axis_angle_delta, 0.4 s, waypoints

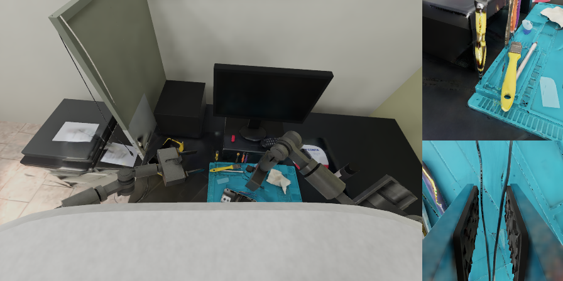R 400 -197 65, 8 11 -99, 83 -56 1, 15. L 469 62 137, 35 -88 -31, -93 -37 1, 94. Base. Camera 63 0 910, 56 0 -83, 0 -100 0

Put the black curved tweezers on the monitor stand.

right position: 6.1 5.5 11.3; rotation: 0.14 -0.26 0.96 15.7; gripper: 1.2
left position: 0.0 0.0 0.0; rotation: -0.66 0.72 0.19 0.1; gripper: 9.4
base: 0.0 0.0 0.1
